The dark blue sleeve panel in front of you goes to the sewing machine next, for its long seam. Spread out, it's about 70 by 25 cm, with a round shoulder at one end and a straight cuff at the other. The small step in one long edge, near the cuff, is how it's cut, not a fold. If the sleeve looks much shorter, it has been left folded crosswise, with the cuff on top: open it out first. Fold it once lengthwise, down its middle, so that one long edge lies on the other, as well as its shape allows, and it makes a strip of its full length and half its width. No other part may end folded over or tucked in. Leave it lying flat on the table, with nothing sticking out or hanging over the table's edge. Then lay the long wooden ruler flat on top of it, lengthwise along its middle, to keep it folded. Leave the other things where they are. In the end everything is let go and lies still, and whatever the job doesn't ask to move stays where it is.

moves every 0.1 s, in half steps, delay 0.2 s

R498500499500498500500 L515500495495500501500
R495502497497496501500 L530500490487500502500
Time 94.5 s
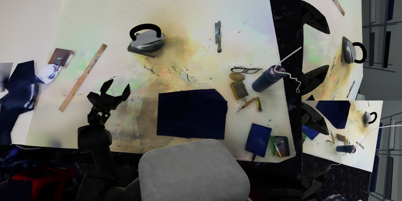C571 R616654275476558578595498530092e597666179 L427691339534528590594498465093e427682200

R490504497497494501494 L567494477476500502488e471496513
R490504497497492501494e510480476 L596490469466500503488e470500543
R485506493495488501488e516472470 L624480460459506506479
R487508487491486499491 L630478462463506503484
R492506493496492500494 L587472483477504503490
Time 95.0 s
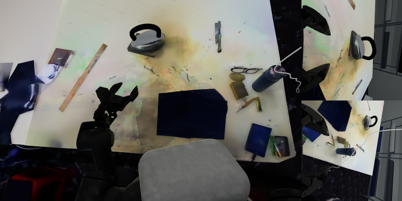C571 R614654274471559575593500537086e598664177 L443694331531553579595490469080e424682206

R486506492495488501488 L587478480470502503485e417464623
R477510488492482502490e518466474 L586490465453494509488e375434646
R474512489490478501483e524456468 L627486441435496507480e372410678
R477512484488478500487 L654482415418496509486e363374712
R476512486490478501481 L660500386396492514480e360330745
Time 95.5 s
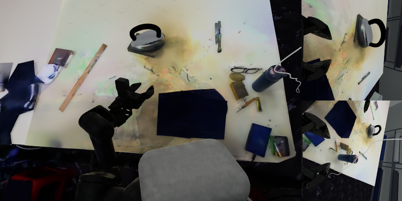C571 R609656272460563566587503550070e602657172 L466690331535560572593487466058e420679227

R473512486489478503487 L651534357374490523485e387298766
R472512485489478503482e526454480 L622582335368486537487e432304746
R472512485490478501487e527446479 L589622332373482552493e480324712
R477514484488478500481 L567638342395482558500e523362668
R476512486488478500486 L569624362426484553500e561402628
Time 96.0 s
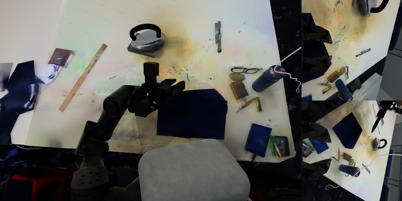C571 R601658268447568551575509566045e608649169 L508678318549574545587464465035e413665255

R473512486489478503482 L586596384456492539500e589444589
R473512486489478503487e525452494 L606560405480502518500
R475510487490480501485e526448492 L612536423489504507500
R482510487491484499490 L613528428489502503500e604500521
R486508492495488501490 L605526435492502502500
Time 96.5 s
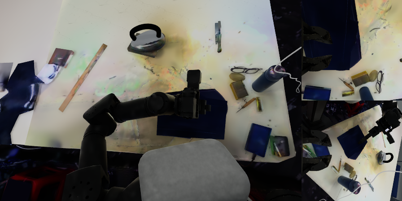C571 R595661265438571534561516578022e613640169 L531698293527595516596476483035e429652275

R488506493495490501494 L597526439493502500500
R491504495495492501494e512466496 L570518458
R493504496497494501500e511462493 L544514470496500502500e541476513
R500504496 L521508489e519472519
L504502500
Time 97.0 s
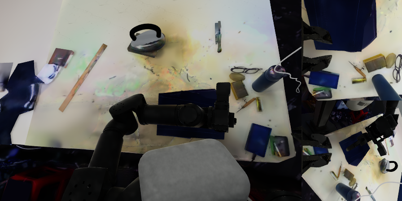C571 R592662264435572526554519582011e617634169 L551703280526596509596475485035e448653277

hold
hold
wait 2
L500508500498502499500
L497518498
L492532498500504500500
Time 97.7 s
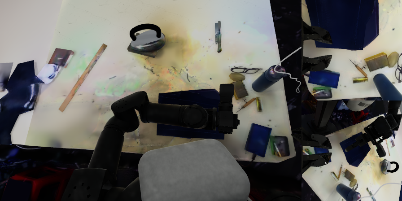C571 R592662263435572526554519582010e617632168 L552703279526596509596475484035e450650279

L491542495502506501500e488476516
L490536497e492468521
L487524506
L495518501
L497516501
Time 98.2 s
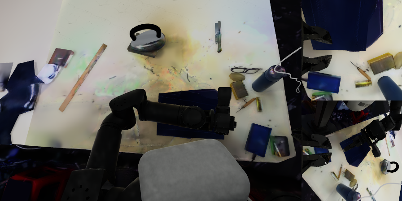C571 R592662263435572526554519582010e617632168 L551711279526596509595476481035e448647281

L499510502e499484509
L498506499e501484510
L498500503
hold
hold
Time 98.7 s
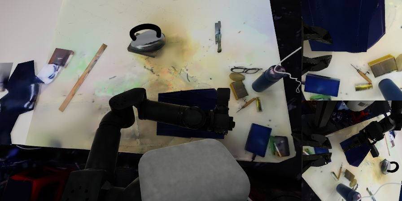C571 R592662263435572526554519582010e617632168 L550712279526596509595476481035e448645282

hold
hold
hold
hold
hold
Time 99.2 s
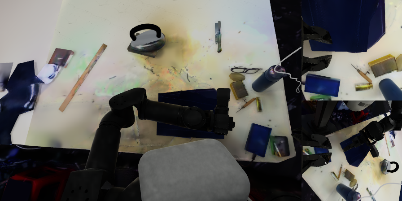C571 R592662263435572526554519582010e617632168 L551712279526596509595476481035e448645282

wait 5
L500502500
L500504500
L500504500
L499506502e502484508
L499506502e501480510
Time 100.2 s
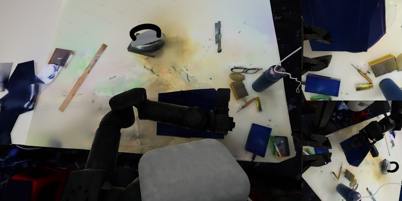C571 R592662263435572526554519582010e617632168 L551713279526596509595476481035e448645282

L498504503
L497506501
L497506501
L497508501
L497508501
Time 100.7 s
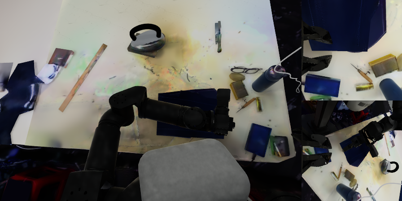C571 R592662263435572526554519582010e617632168 L551713279527596509595476481035e449643283

L500500500
hold
hold
hold
hold
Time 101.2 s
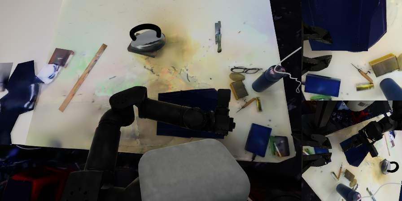C571 R592662263435572526554519582010e617632168 L551713278527596509595476480035e449643283

hold
hold
L499504502500500500466
L499506502500500500466
L500504500500500500475
L499502497500502500492
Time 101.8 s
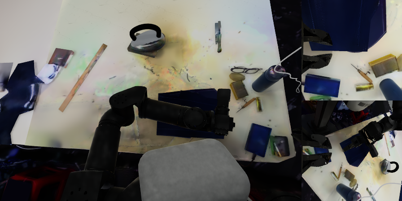C571 R592662263435572526554519582010e617632168 L551714279526596509595476481009e449643283

L499502497500502500492
L501502498500500500492
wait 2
L498488499500500496492
L496474500500500493492
L492440502499500486492
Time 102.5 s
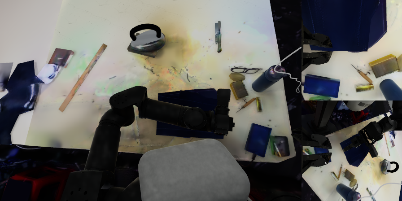C571 R592662263435572526554519582010e617631168 L551713278527596509595475481009e447642283

Re503482495 L490410505501500479492
R490506505498506499500e503482495 L482390510501500475492
R480512509495514497500 L476386509500500472492
R452522525492526493500 L467384508500498472492
R435532538490538489500 L459386506500498472492
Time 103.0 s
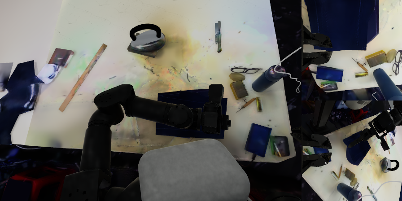C571 R590664266439574530562521576010e618632171 L546691279545589508588457481009e431638283

R415538545488544488500 L454390507500498472492
R408538552489550487500 L447392510501500471492
R406546560487556483500e563414585 L440396511501500468492
R398562560477574479500e572366594 L433402511501498468492
R388578570468588479500e575350639 L426410511500496469492
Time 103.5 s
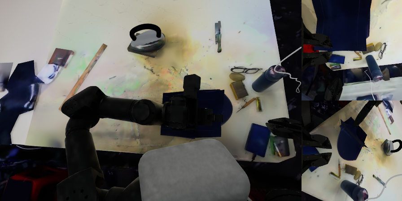C571 R576671276452578541580519557010e623634182 L535667279565576507576437481009e409633277

R385598578460602481500e569344703 L420414513500498469492
R397628585450612482500e552344767 L412422515500498469492e391470395
R415660584441616481500e516358822 L406428516500496472492e401462385
R432692578435612480500e472388854 L407440514500494477492
R457710568434602474500e423422850 L411448516502494480492
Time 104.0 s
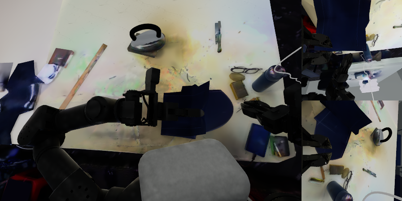C571 R555672299466575557593517533010e628616205 L515646281583555505555418483009e383625257

R478698564443586470500e390458807 L433468514500496488492
R481670563456568471500e372494752 L455480513500496493492
R479614543475540480500e398514658 L480490506
R479556523491516492500 L492496505
R495518509497508498500
